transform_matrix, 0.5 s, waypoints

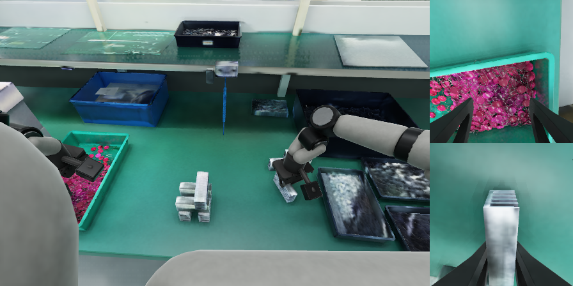R 448 -159 38, 0 1 -100, -31 95 1, 24. L 371 427 147, -1 1 -100, -97 25 1, 56. Base. Camera 65 61 614, 70 1 -72, 1 -100 0
right matrix: -0.952 -0.306 -0.003 0.448 -0.306 0.952 0.010 -0.159 0.000 0.011 -1.000 0.038; gripper: 0.024
left matrix: -0.251 -0.968 -0.006 0.371 -0.968 0.251 0.011 0.427 -0.009 0.009 -1.000 0.147; gripper: 0.056
base: 0.000 0.000 0.000

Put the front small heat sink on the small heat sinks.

right matrix: -0.952 -0.306 0.008 0.453 -0.306 0.952 0.015 -0.158 -0.012 0.012 -1.000 0.087; gripper: 0.010
left matrix: -0.250 -0.968 -0.005 0.371 -0.968 0.250 0.010 0.427 -0.009 0.007 -1.000 0.147
